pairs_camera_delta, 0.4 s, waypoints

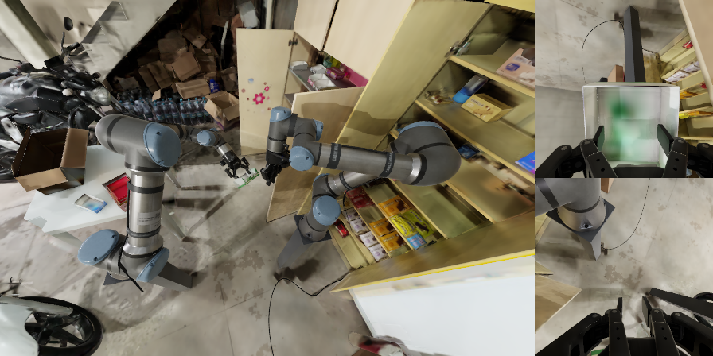R 15 17 800, -11 81 57, -67 36 -65, 30. L -131 -5 1008, 59 80 9, 67 -55 49, 74. Camera 1078, 11 -60 -79

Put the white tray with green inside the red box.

R: position x=+0 y=+0 z=+0 rotation rx=+0.0 ry=+0.1 rz=+0.0 grip=-1 | L: position x=-185 y=-46 z=+81 rotation rx=+15.7 ry=-4.1 rz=+4.0 grip=+13
